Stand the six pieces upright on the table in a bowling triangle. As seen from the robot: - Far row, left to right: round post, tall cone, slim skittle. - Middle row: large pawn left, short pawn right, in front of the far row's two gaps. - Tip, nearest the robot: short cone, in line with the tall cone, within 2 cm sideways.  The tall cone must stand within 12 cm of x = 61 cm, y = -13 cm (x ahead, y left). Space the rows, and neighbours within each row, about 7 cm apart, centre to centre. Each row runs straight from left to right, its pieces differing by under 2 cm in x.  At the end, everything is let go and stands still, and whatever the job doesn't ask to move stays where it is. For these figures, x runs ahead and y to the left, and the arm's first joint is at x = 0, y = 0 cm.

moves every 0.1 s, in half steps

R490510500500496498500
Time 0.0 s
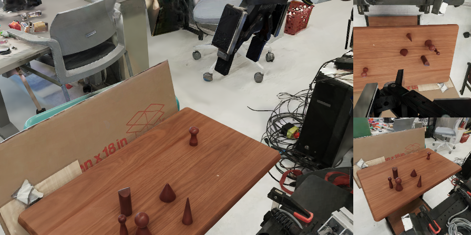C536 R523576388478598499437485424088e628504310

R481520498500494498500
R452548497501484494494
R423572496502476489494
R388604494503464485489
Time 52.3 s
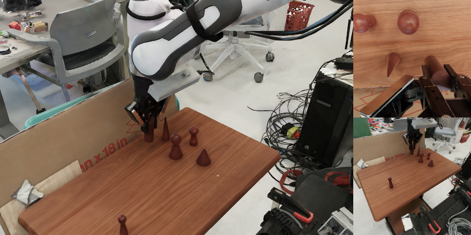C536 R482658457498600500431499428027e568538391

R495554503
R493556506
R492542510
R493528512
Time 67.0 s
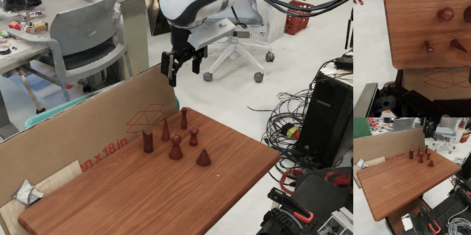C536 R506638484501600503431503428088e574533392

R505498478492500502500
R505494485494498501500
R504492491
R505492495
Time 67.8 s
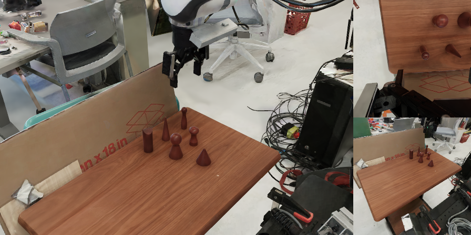C536 R506637481500600500431500428088e575532391

hold
hold
hold
hold
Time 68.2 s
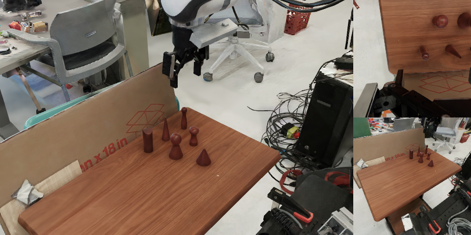C536 R506637481500600500431500428088e575532391

hold
hold
hold
hold
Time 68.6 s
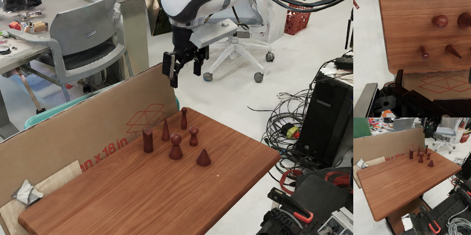C536 R506637481500600500431500428088e575532391

hold
hold
hold
hold
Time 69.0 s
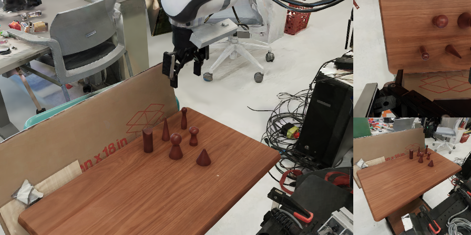C536 R506637481500600500431500428088e575532391

done
